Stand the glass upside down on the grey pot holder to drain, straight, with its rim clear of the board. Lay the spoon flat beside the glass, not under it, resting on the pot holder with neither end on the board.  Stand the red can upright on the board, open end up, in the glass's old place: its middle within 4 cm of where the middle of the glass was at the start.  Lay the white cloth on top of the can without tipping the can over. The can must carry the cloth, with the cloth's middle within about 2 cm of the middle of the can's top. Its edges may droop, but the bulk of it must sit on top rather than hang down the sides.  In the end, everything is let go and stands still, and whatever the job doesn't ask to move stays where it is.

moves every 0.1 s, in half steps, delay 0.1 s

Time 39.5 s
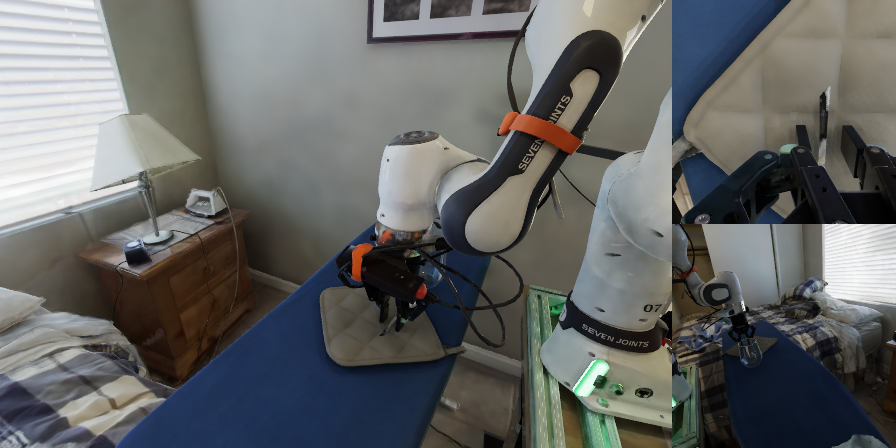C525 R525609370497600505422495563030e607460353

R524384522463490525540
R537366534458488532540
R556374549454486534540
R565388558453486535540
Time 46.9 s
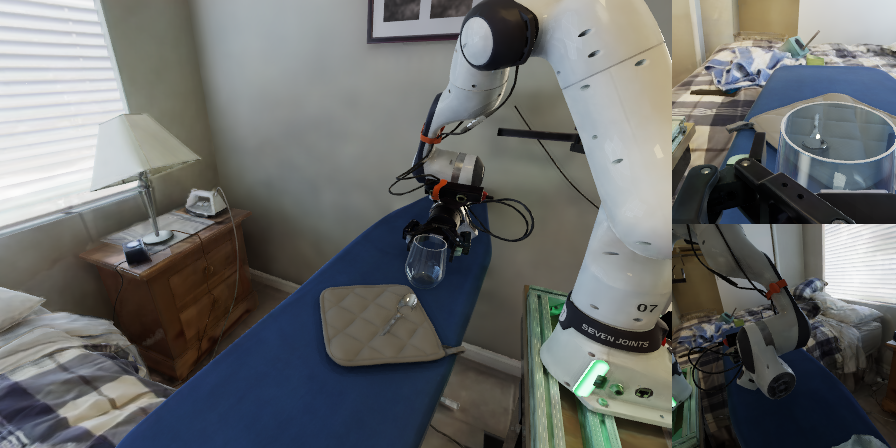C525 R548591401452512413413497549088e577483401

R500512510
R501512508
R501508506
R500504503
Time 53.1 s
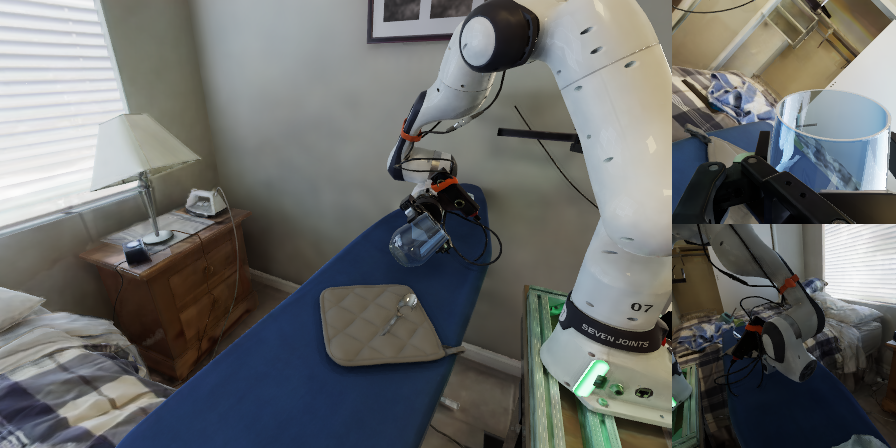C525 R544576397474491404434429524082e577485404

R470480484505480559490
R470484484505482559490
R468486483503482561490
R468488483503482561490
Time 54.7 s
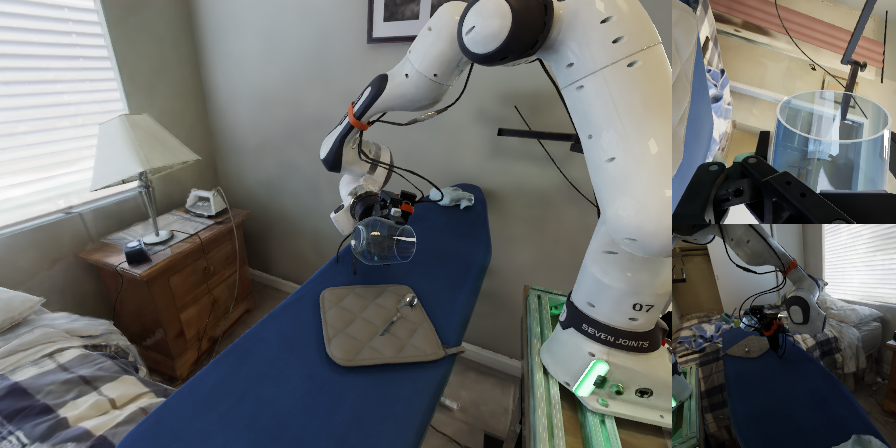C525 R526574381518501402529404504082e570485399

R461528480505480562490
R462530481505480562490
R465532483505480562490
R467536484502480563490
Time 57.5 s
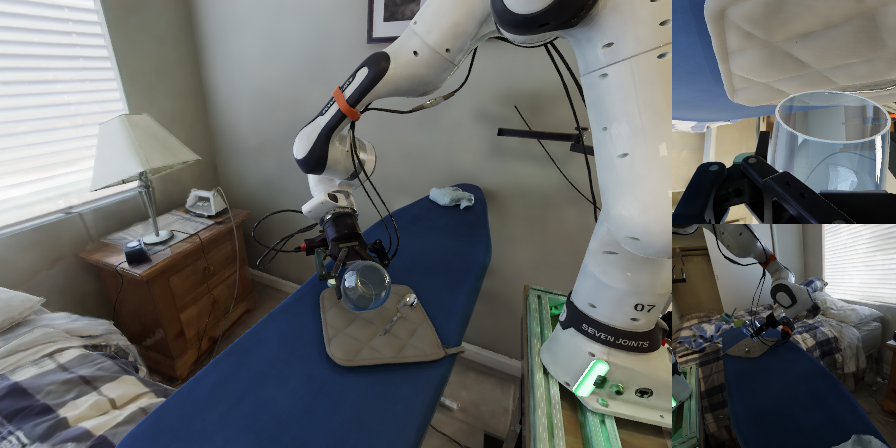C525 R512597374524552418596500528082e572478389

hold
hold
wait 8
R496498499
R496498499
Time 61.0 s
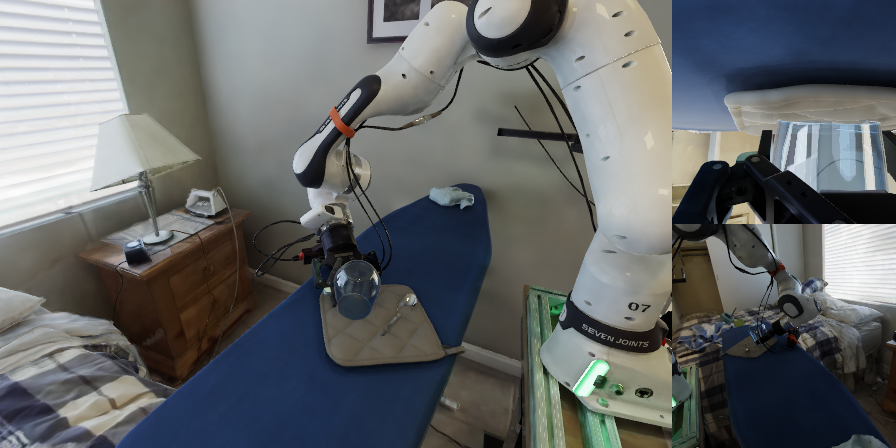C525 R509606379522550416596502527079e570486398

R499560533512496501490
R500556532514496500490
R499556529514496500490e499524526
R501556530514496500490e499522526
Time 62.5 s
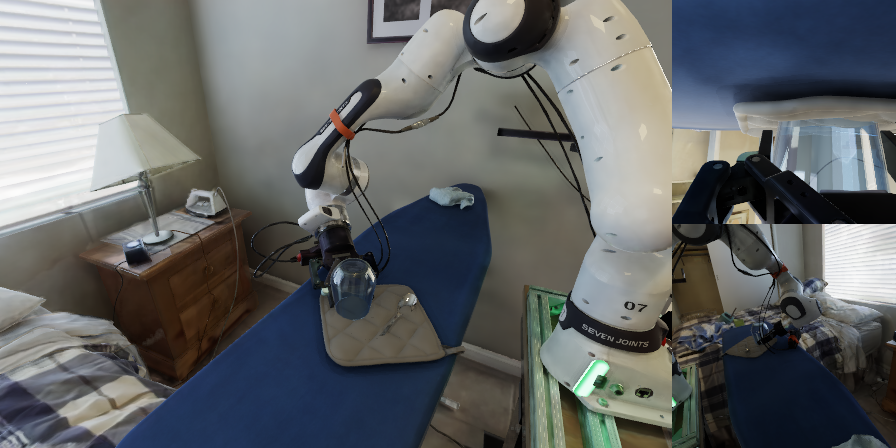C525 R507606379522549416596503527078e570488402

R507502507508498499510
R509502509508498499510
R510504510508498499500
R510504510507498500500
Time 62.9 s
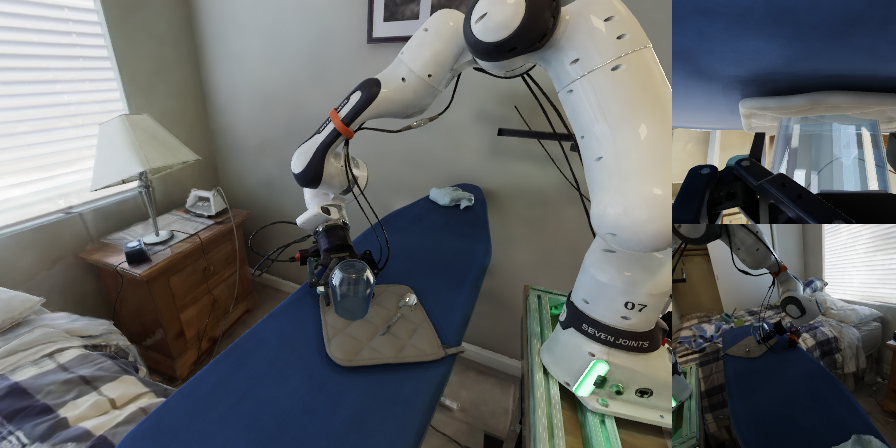C525 R507606379523549416596502527088e570488402

R510504507507498500500
R508504503
R508504499
R505504496
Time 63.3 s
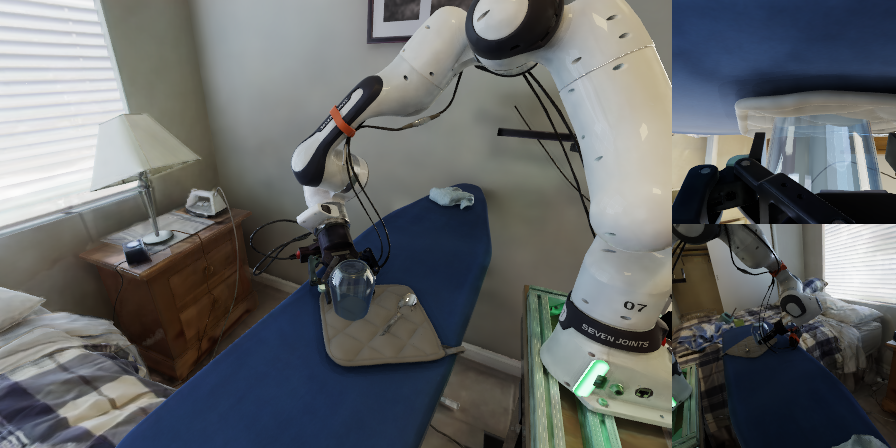C525 R508606381523551417596501528088e571487402

R505502496
hold
R493492527
R485482556
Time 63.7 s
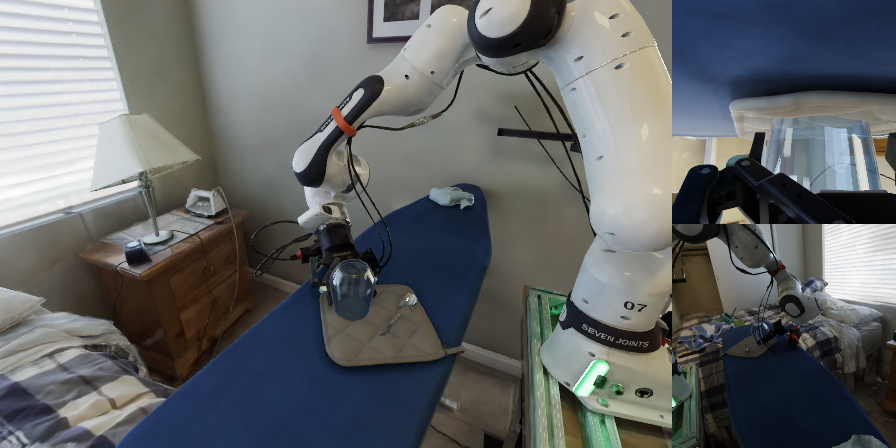C525 R508607380524552418596501528088e571487401

R483480559e505522531
R477456572498502496500e508518530
R473436576499504492500
R474414568503510482500
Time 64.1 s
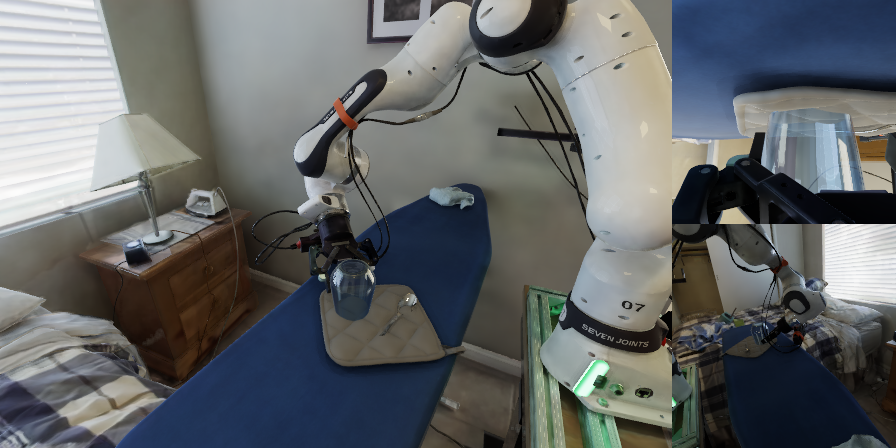C525 R507603388523554419596500527088e573486403

R477400557508516474500
R501406537514522466500
R526414523519524462500
R560442513520524461500
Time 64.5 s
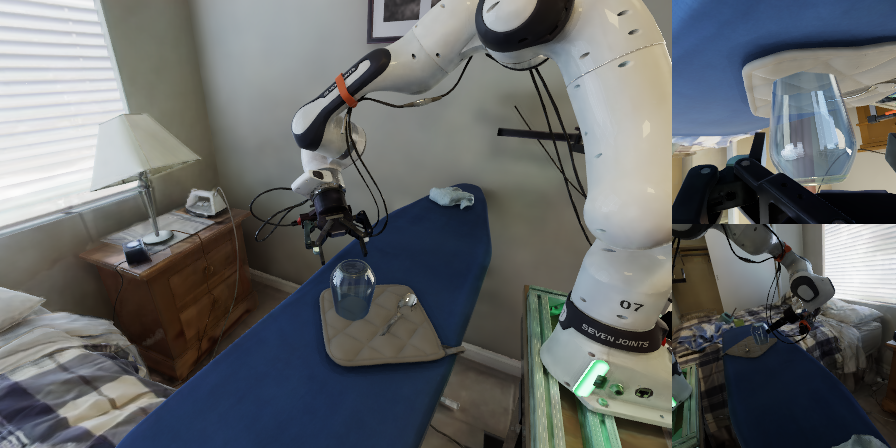C525 R505591397521556420598487517088e576484402

R587466508523526460500
R582486502517520468500
R588496501516520470500
R588502503519522469500
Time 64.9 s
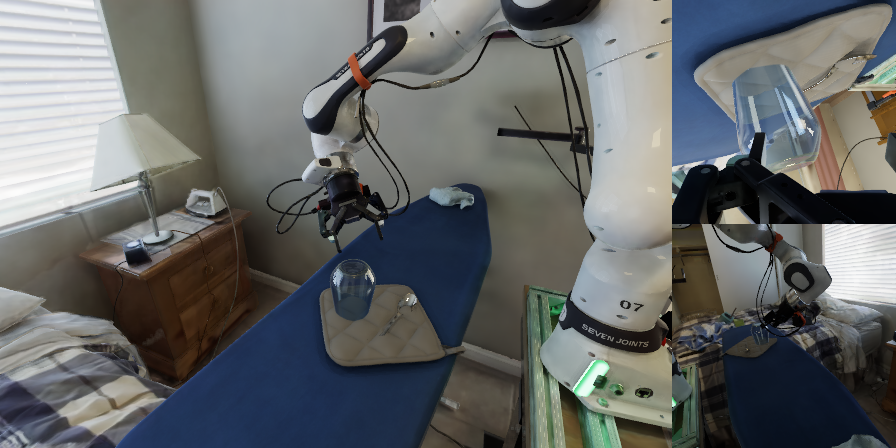C525 R515585398523560424595468504088e581477395

R575504504516520474500
R578502511518522474500
R583502517520522472500
R571500518519520477500
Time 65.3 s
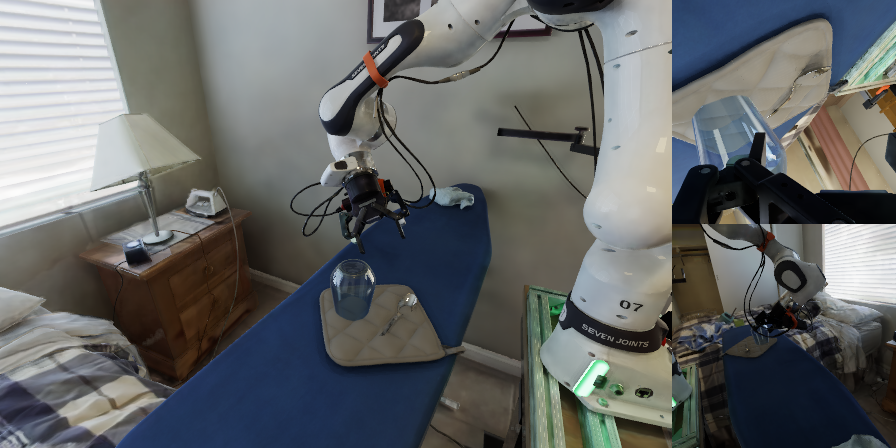C525 R527586399525563427589455491088e586472390

R574500520520522475500
R579500524520522472500
R567500523517520475500
R572500523518522474500
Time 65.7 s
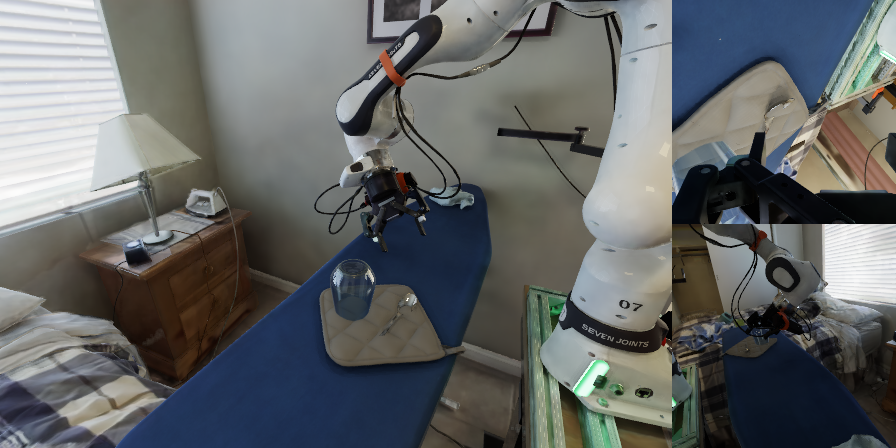C525 R538587402527566430580444478088e590468386

R575502526520522472500
R564500523519520477500
R570500525520520475500
R575500529521522473500
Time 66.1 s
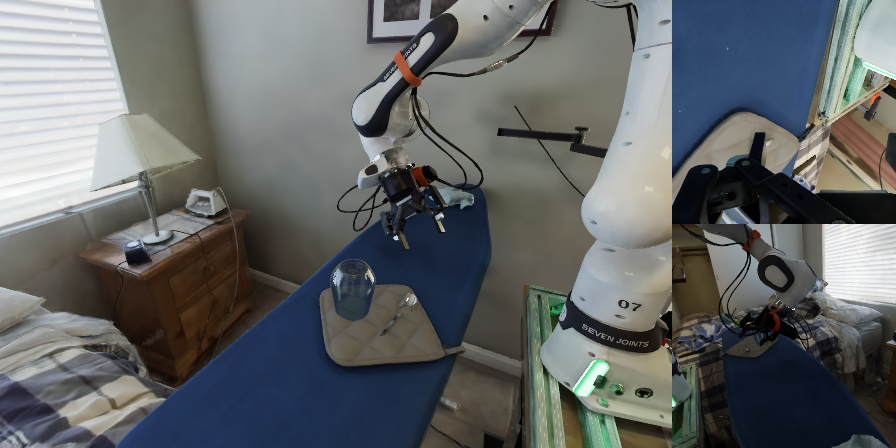C525 R550587406530568434568436465088e594466382

R566500524517520475500
R570500525518522474500
R576500524520524472500
R564500520519520477500
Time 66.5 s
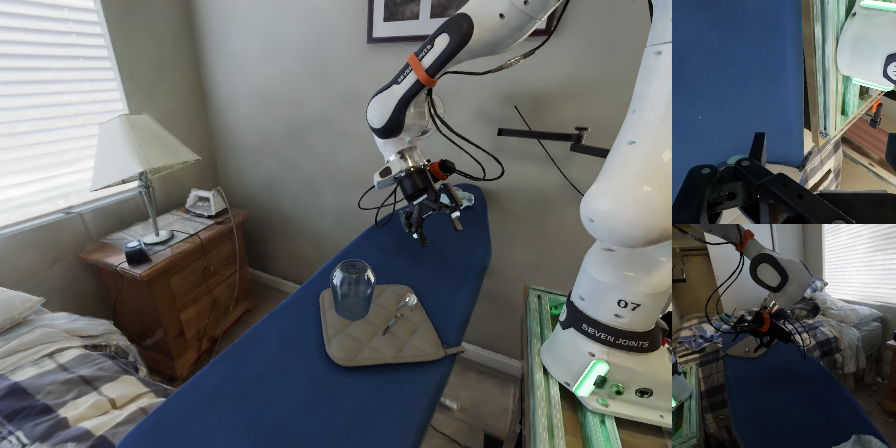C525 R561588409534570437555431453088e597465379

R571500518520522475500
R577500515522522472500
R567498513519520477500
R574498510520522475500
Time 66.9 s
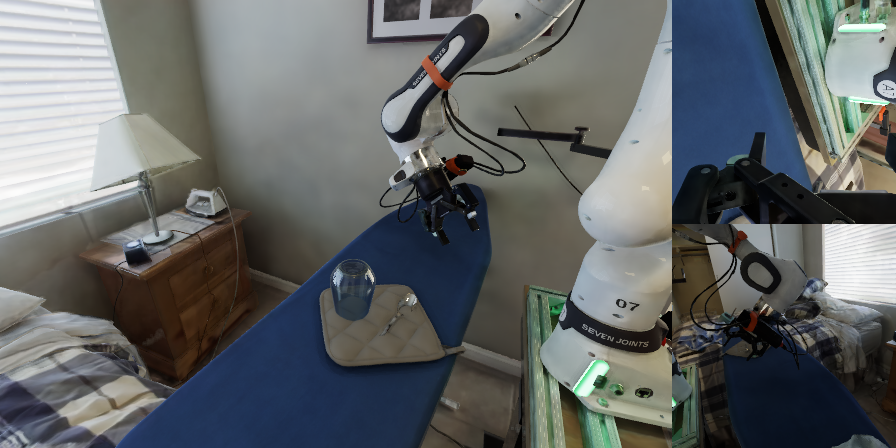C525 R572588411538571440539429441088e600463376

R578498511521524473500
R569498510519520477500
R574500510520522475500
R579500509521524471500
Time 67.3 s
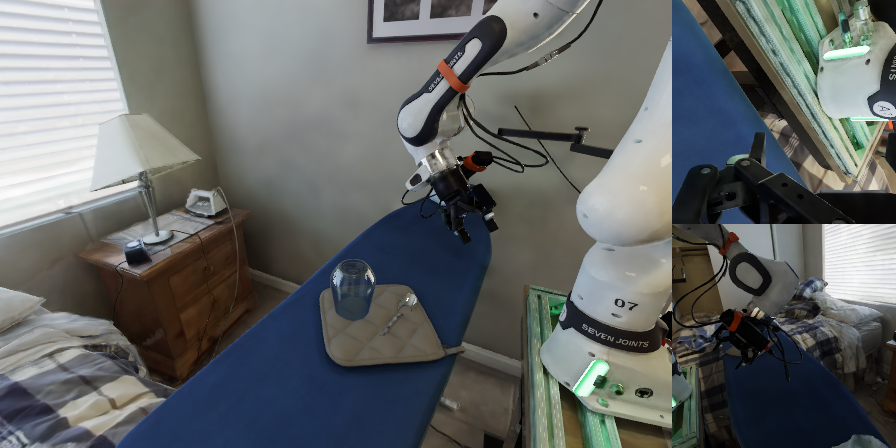C525 R584589412541571443523431431088e604462373

R569500510517520475500
R574500510520522475500
R580500512521524473500
R570498512520520475500
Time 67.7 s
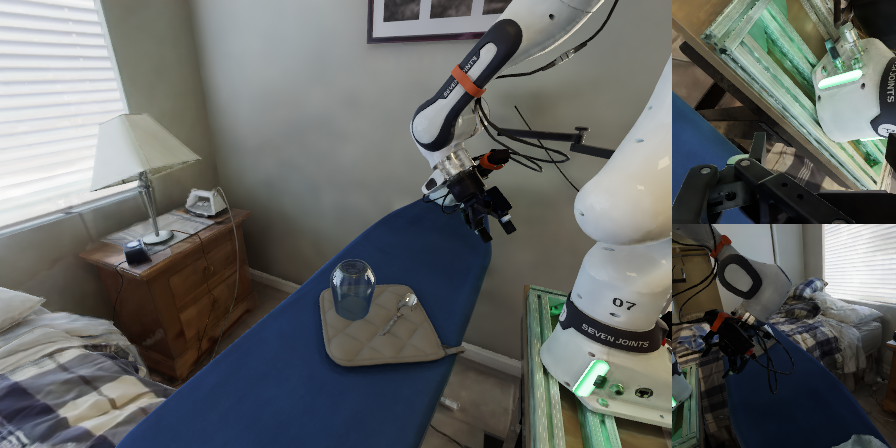C525 R596589412546570445506435424088e606461371

R575498511520522475500
R580500512522524472500
R570500512520520475500
R575500511520522475500
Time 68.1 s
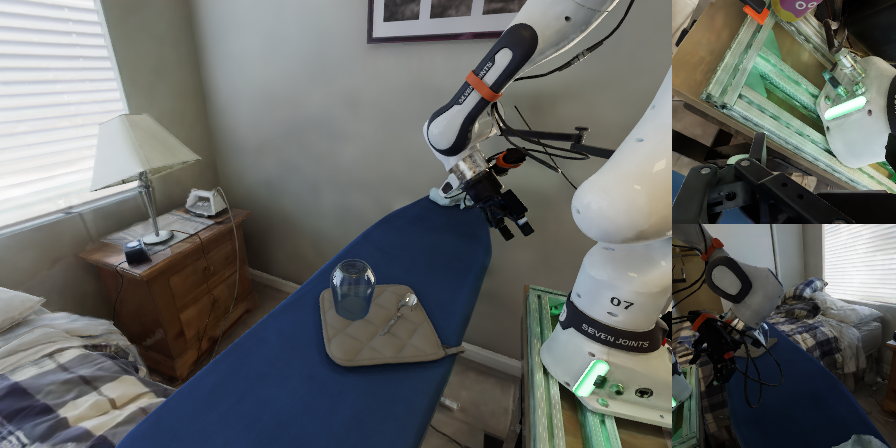C525 R607589412550568447489443418088e608461369

R581500513522524472500
R571500513519520477500
R576500510521522473500
R581500506522524472500
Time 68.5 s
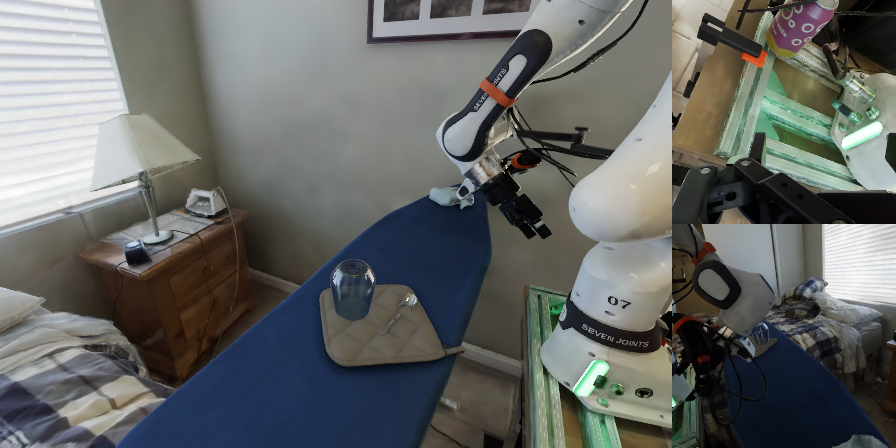C525 R619589413554566448474454415088e610461368

R570500505520522475500
R572502495520522475500
R576502485521524471500
R566500486518520474500
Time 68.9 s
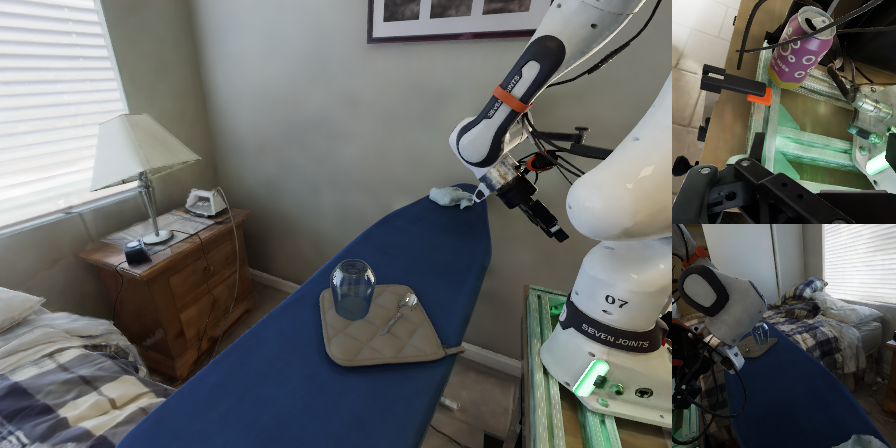C525 R630590412558562448460466415088e611461367

R568502480520522475500
R565502477520522475500
R563500476520520475500
R548500485515516482500
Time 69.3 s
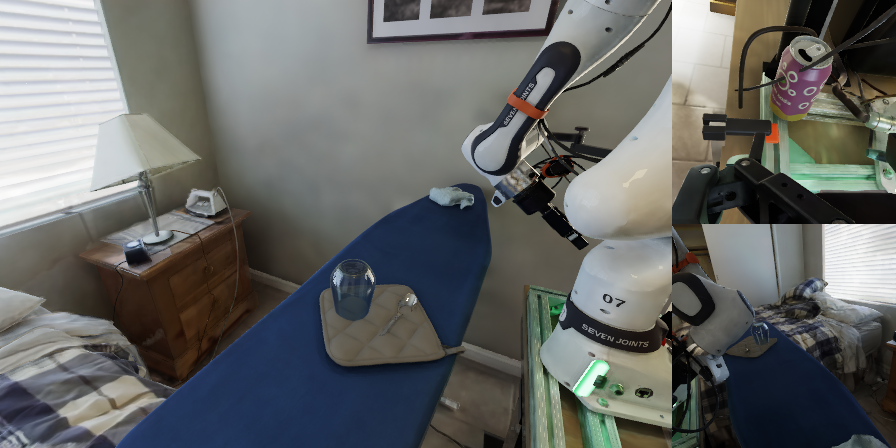C525 R640590407562559447448480417088e612460366

R538502488515514486500
R532504493514512488500
R532506493512512486500
R531506495511510488500
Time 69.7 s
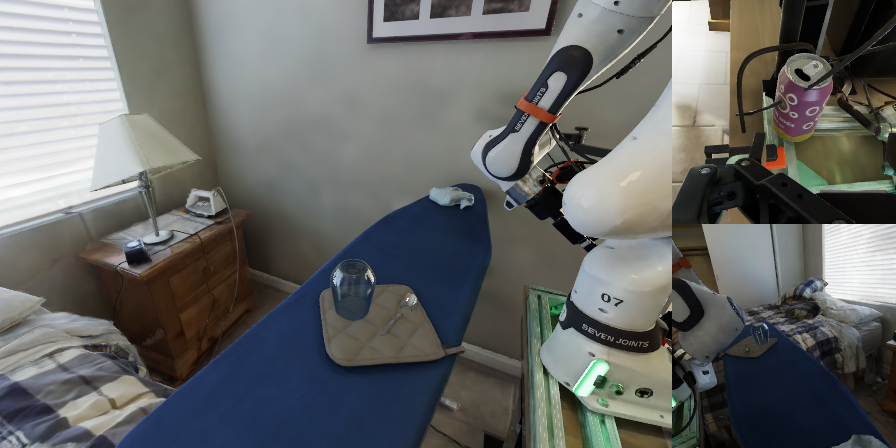C525 R645591404563557447442489419088e613460364

R527506497510510490500
R526506498509510491500
R524504500507508493500
R523504502506508492500
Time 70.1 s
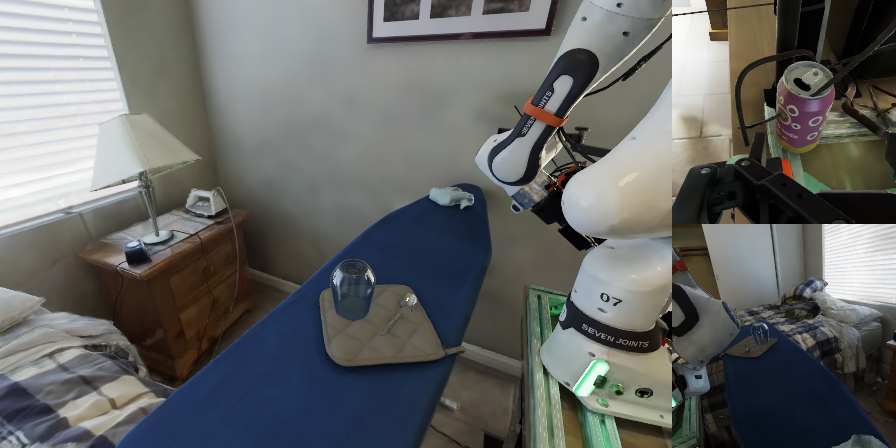C525 R648592401564556447439495421088e613460364

R520504502506508492500
R517502504505506493500
R514502508502506497500
R512502511
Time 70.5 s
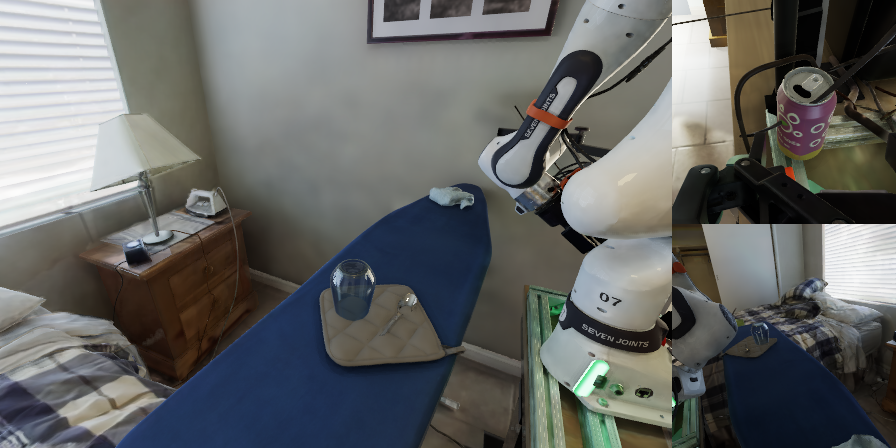C525 R650593400565555447437499422088e613460364

R511502512
R509500511
R508500513
R508500513
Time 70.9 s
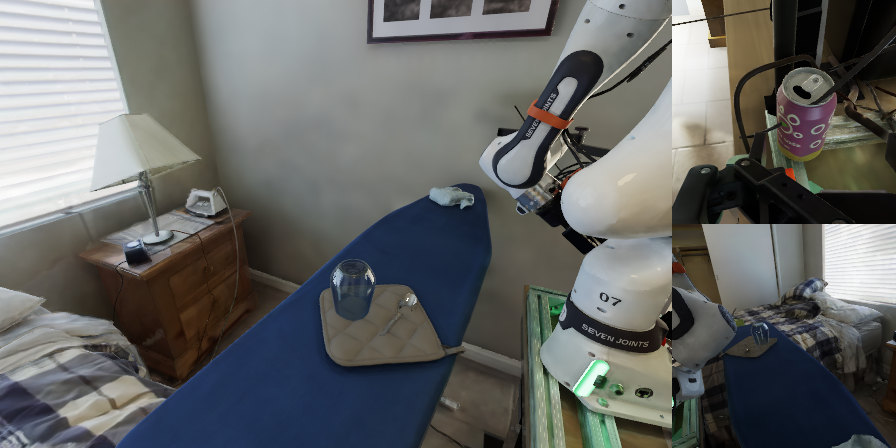C525 R650593400564555447436499423088e614460364

R505500513
R503500510
R501502506
hold
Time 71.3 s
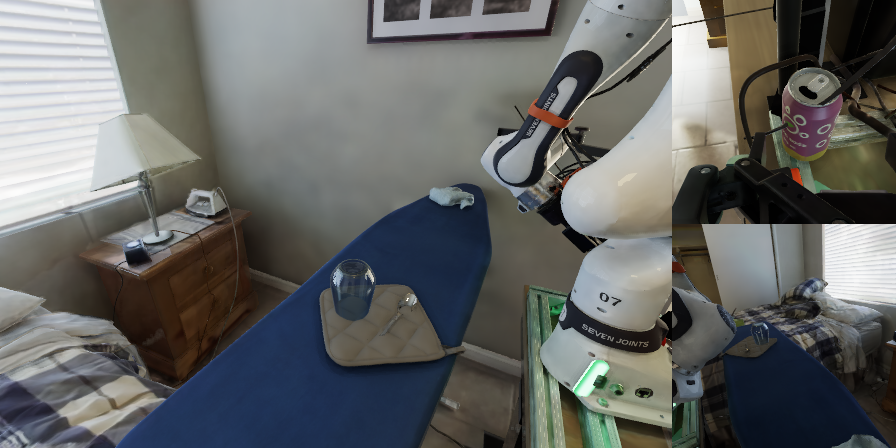C525 R651593401564555446435500424088e614460366

hold
hold
hold
hold
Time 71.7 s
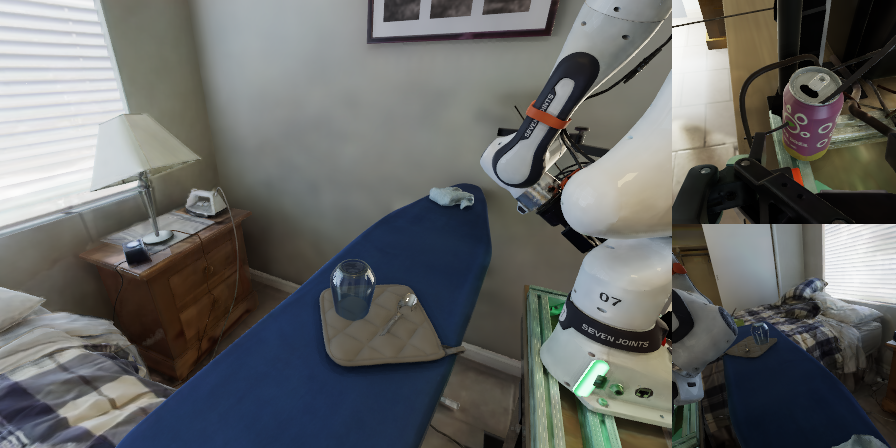C525 R651593402564555446435499424088e614461367

hold
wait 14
R520514482
R540528467
R554540458
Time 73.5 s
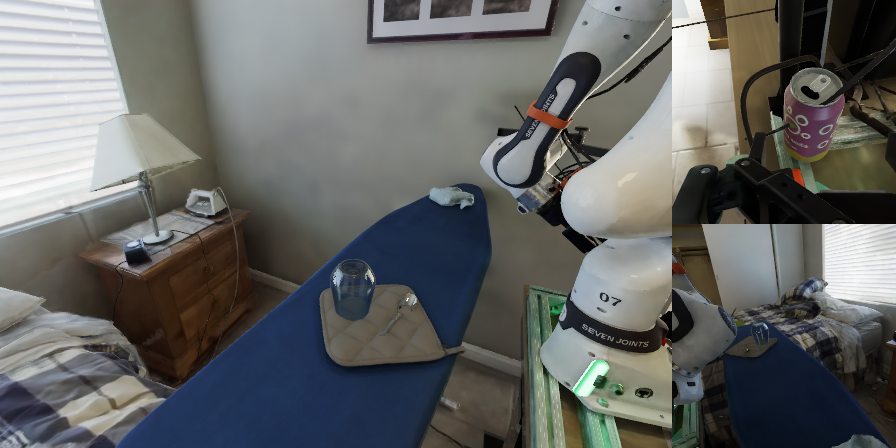C525 R652593401565554446436500423088e614461367

R558548453
R552548458
R543544464
R534540473
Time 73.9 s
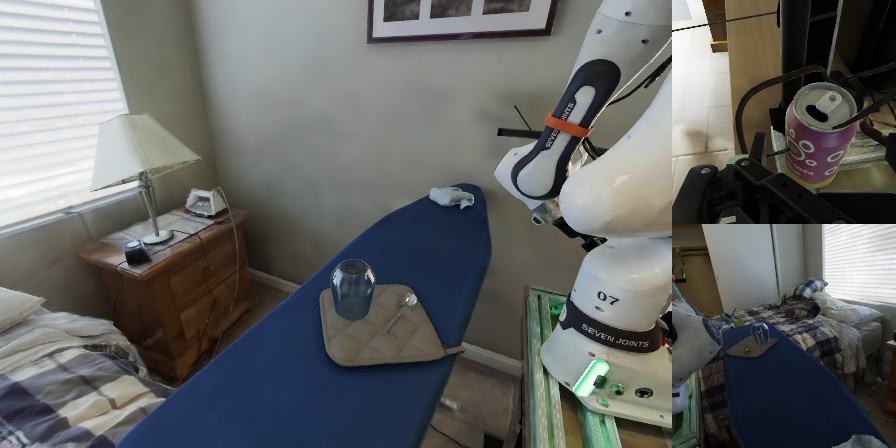C525 R660598395565554447437500422088e615461367

R529536476
R522530483
R520526485
R519524487
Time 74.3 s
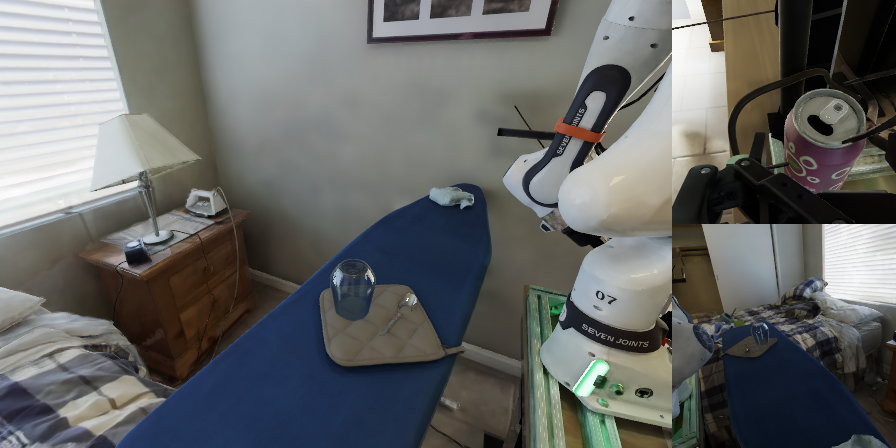C525 R663601392565554447437500422088e616461368

R519526487
R518526485
R518526485
R515522489
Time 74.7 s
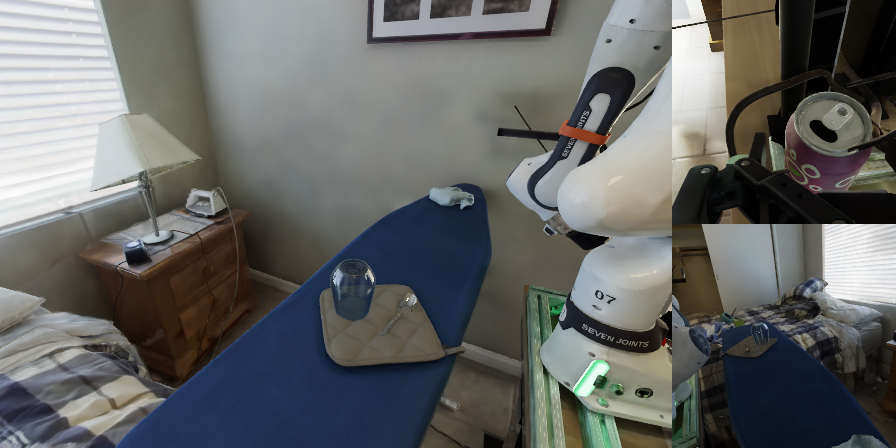C525 R665603390566554447437500422088e617461370

R511520491
R509516494
R508516496502504501460
R508514496502504501460
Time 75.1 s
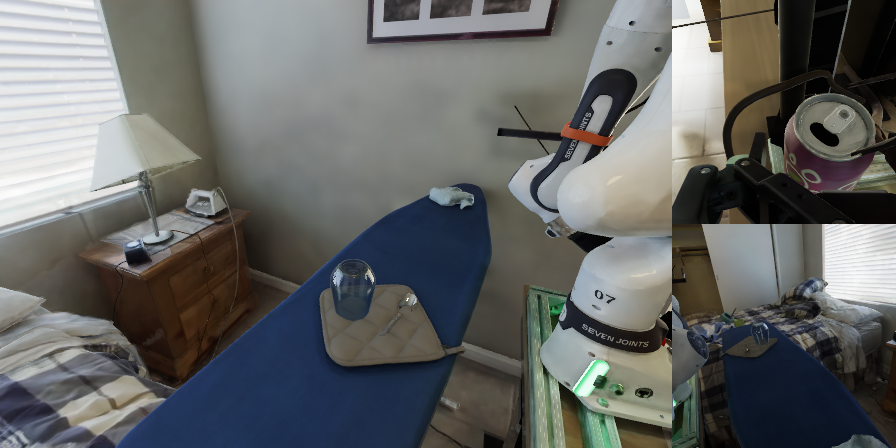C525 R666603390566554447437500422086e617461371

R506514495502504501460
R506512495500504503460
R505508496500504503460
R504508498500502503460
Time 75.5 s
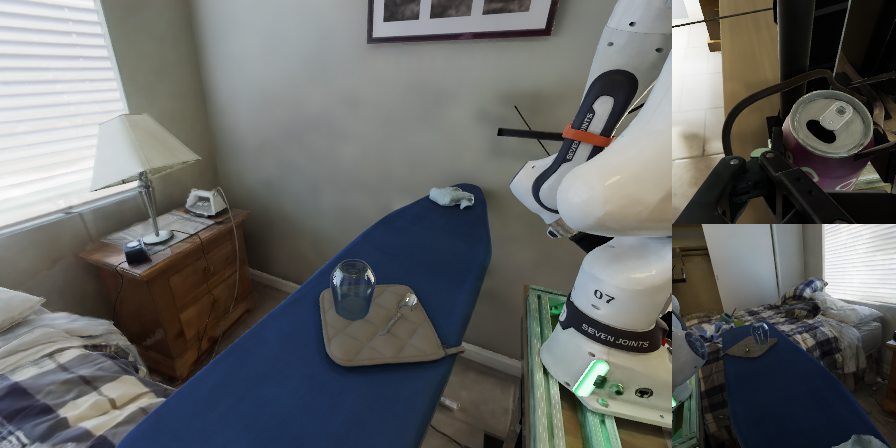C525 R666604389565554447437500423064e618461371

R501508498500502503460
R501508498500502503460
R501508498
R501508498
R500508500
R500508500
R500508500
R500508500
R500508500
R500508500
R500508500
R500508500
R500508500
R500508500
R500466500
R500426500
R495384504
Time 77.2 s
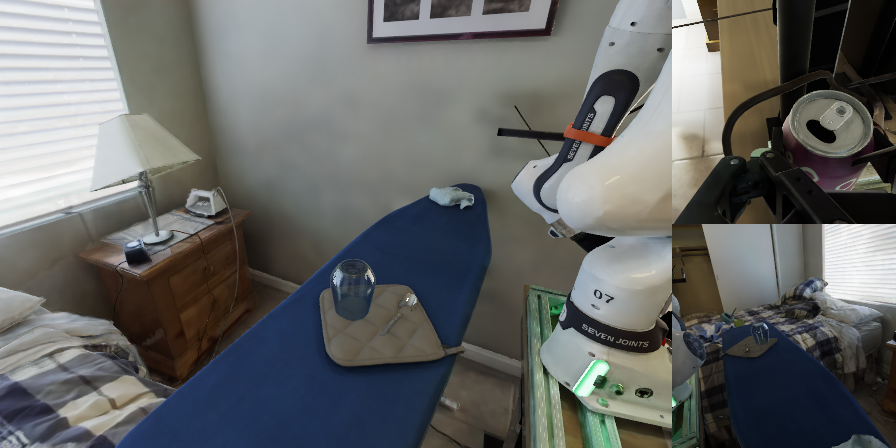C525 R667603389565554447436501423064e618461369

R488350504
R459354523
R434370542504498505490
R413406551504496505490
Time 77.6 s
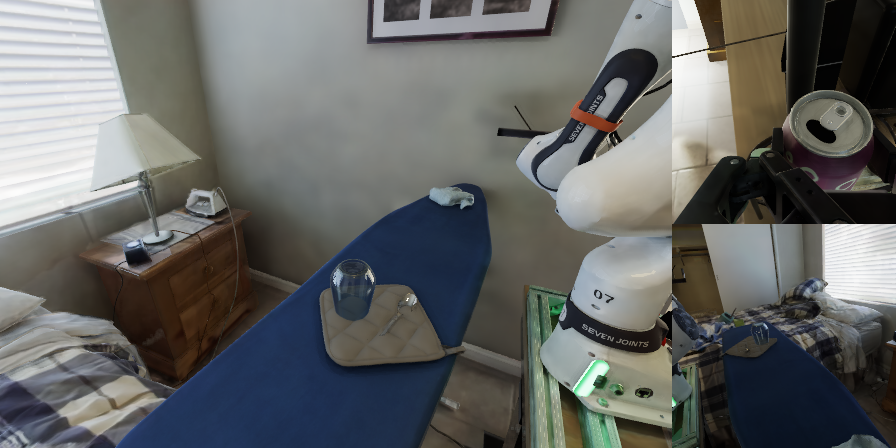C525 R667588392564554446435502424064e617460352

R405438555499496504490e505502482
R402458553495496504490e504496525
R424472539493498503490
R422476538492500501490
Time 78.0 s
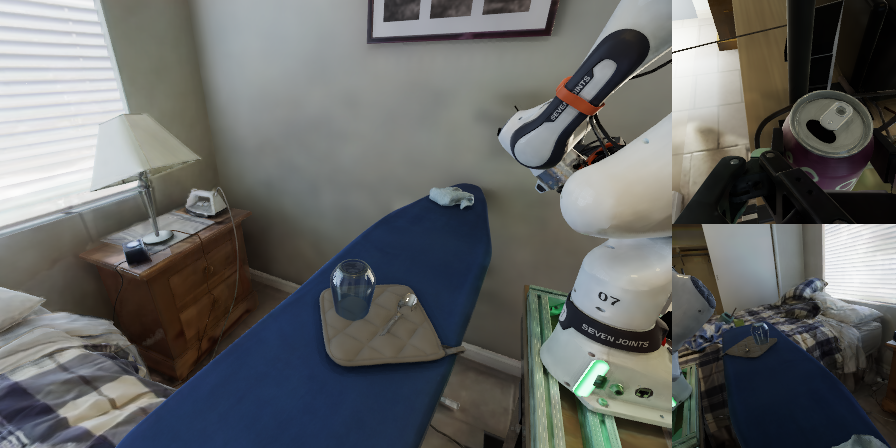C525 R656580400565558450437503422064e616461345

R415480538493502500490
R403480544493504500490
R416480536492502497490
R413480537492502497490
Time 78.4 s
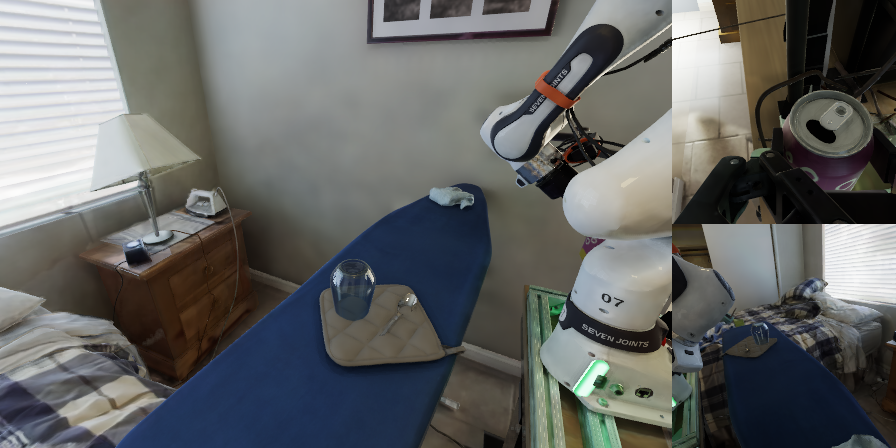C525 R647579406564559451438503422064e616460351

R409482536491502499490
R398482541493504500490
R412480531493502500490
R408480533494502498490
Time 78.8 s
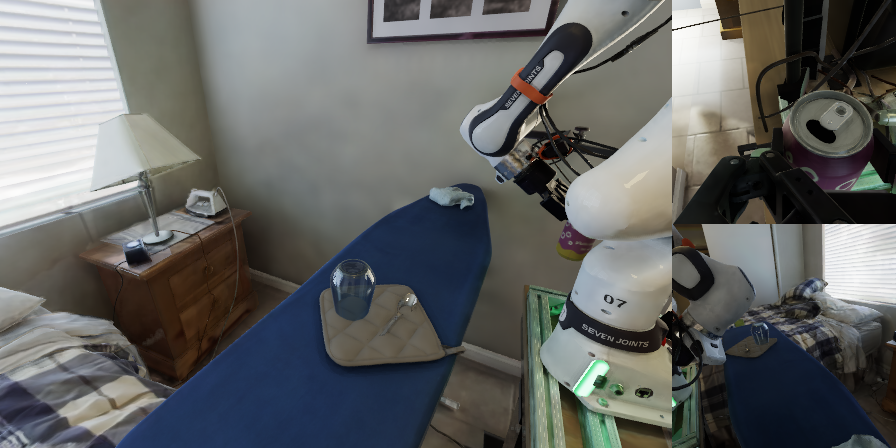C525 R637578413564559451438503422064e613460358

R405480534493502500490
R395480538493504500490
R409480529491502499490
R404482528491502499490
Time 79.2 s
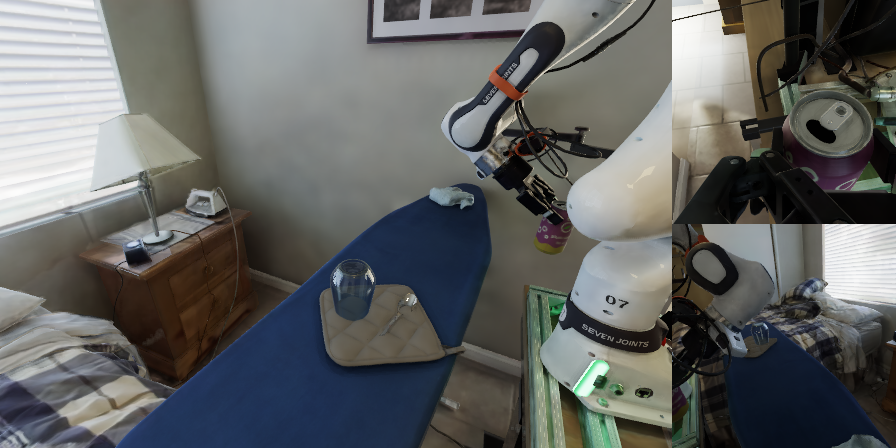C525 R628578419564559452438503421064e610460365

R398482526491502499490
R387482528493502500490
R406480519493502500490
R400480500493502500490
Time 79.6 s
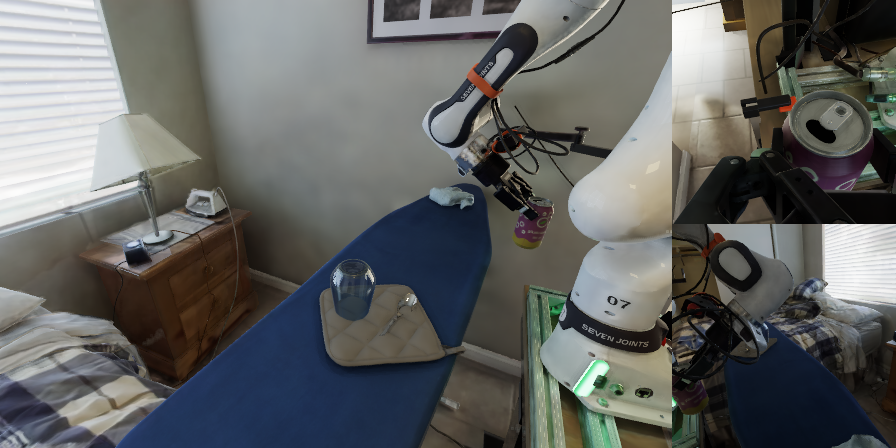C525 R618578425565559452439504421064e607462372

R395480482493502500490
R393480471493502500490
R389478453493502500490
R391478440493502500490
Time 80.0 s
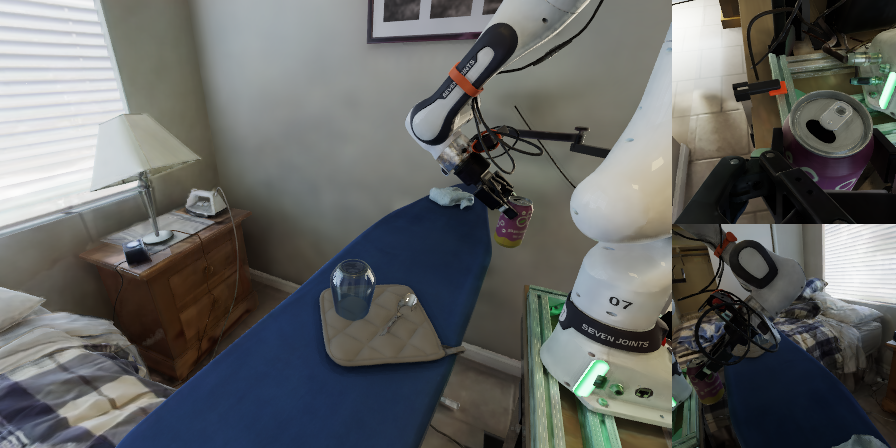C525 R607578426565559452438504421064e604463376

R393476427493500500490
R413476436493500500490
R415476433493500500490
R413476429494500501490
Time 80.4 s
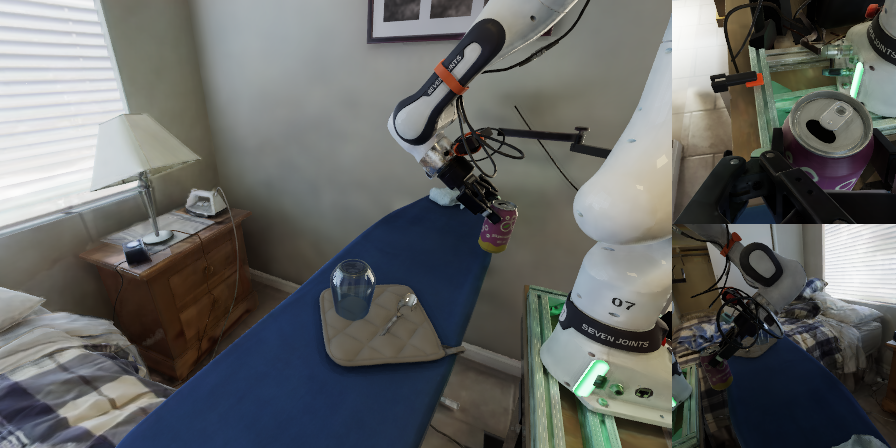C525 R595578420565559452438504421064e601463376

R404474420494502501490
R417474430494500501490
R416472429493500500490
R411472428493500500490
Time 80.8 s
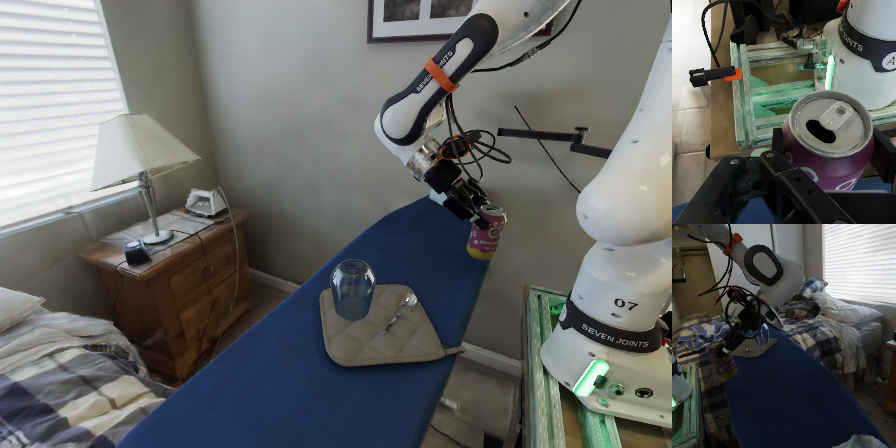C525 R586578413564560452438504421064e600463375

R403472422493500500490
R418474435493500500490
R411478445493498500490
R403480454493500500490
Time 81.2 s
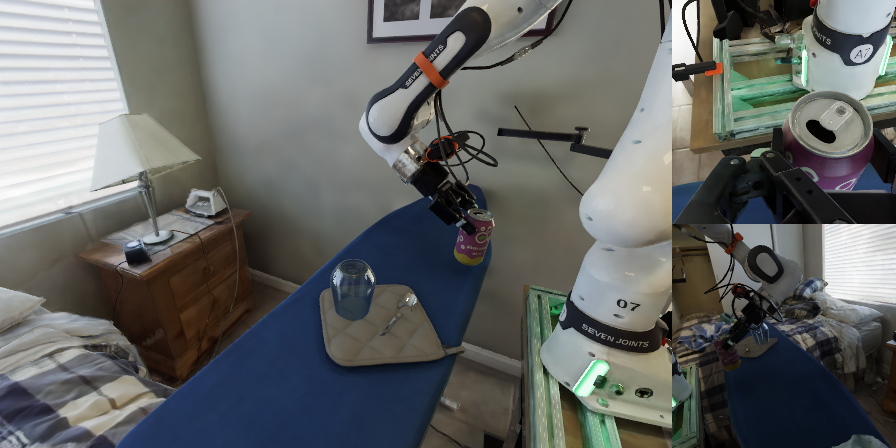C525 R576577407564561453438504421064e598463374

R392482456491500499490
R386498464491500499490
R390510469490498498490
R406512473490500498490
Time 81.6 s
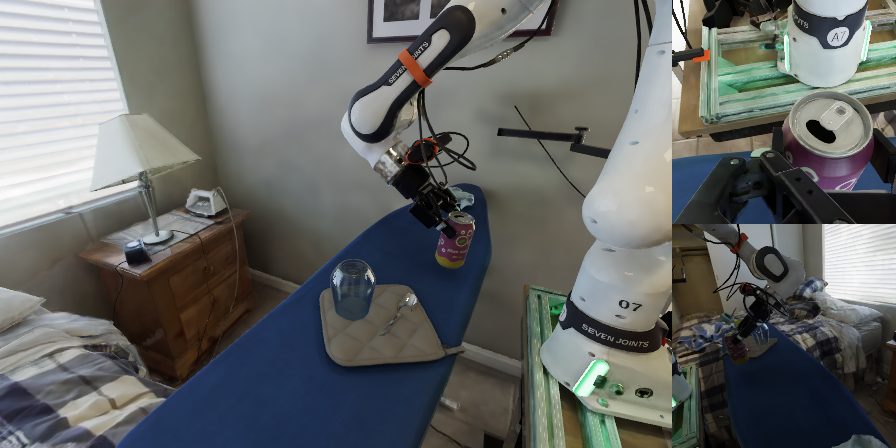C525 R565579405564562454439505421064e594465377

R428522474490500498490
R445526474488500499490
R457526475490500500490
R462520474492500501490
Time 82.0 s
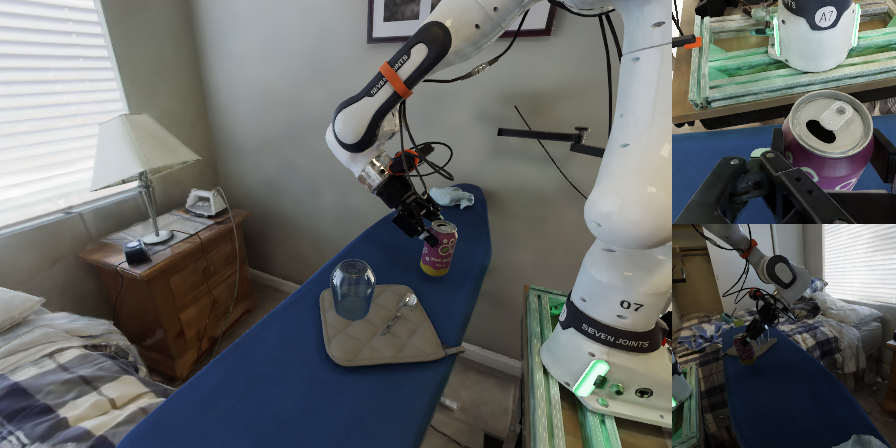C525 R558584406565560453439505421064e588469384

R468514473494498501490
R471508475
R474504474
R476502476
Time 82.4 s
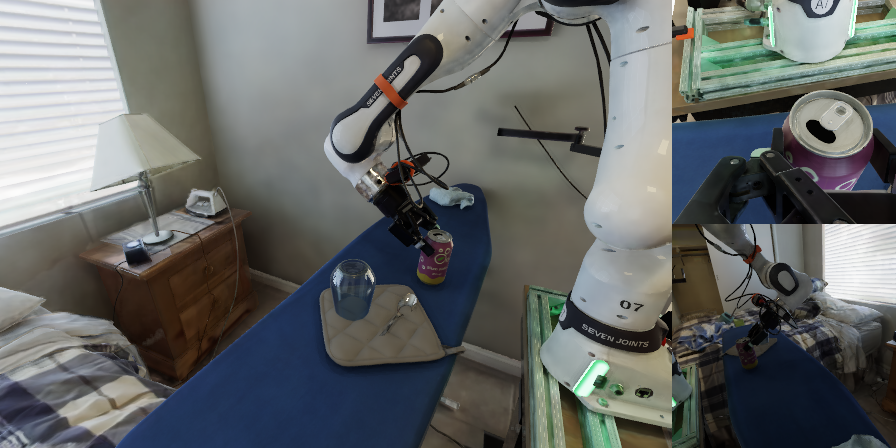C525 R556589406564560452438504422064e586471388

R476502476
R477504477
R477504477
R477504477
R477504477
R477504477
R477504477
R477504477
R477504477494496501490
R477504477
R477504477e480506493
R488502489494496501524
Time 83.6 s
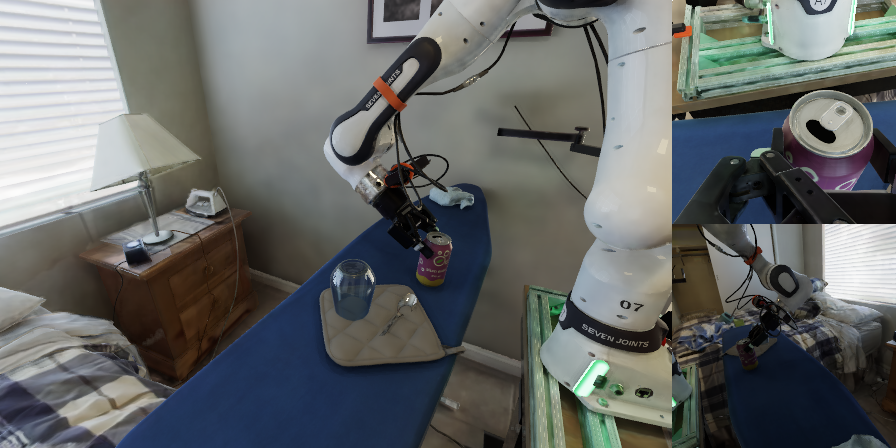C525 R556590405564560452438504422064e586471388

R500498500494496501524e498502503
R500498500494496501524e501502506
R500496497493496503518
R464466509493496503508
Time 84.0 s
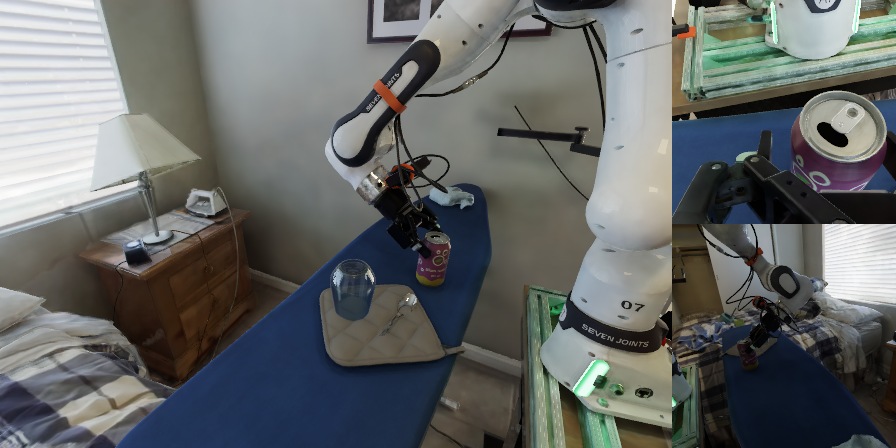C525 R557591407564560452437505422084e585472389

R432438523494492505500
R418404533494486508500
R420384534494480513500
R452390544493470520472
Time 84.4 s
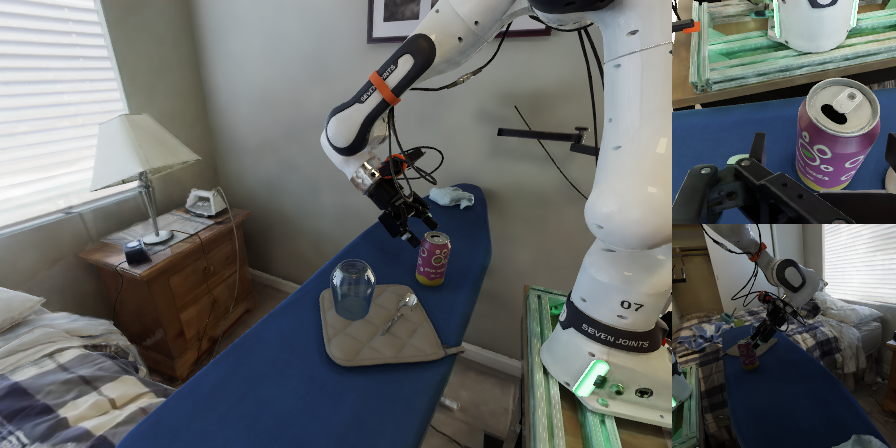C525 R552586413563562453437504422088e585472390

R485402553494464525472
R516428558494462525475
R535448559496464524486
R542468559496466524500
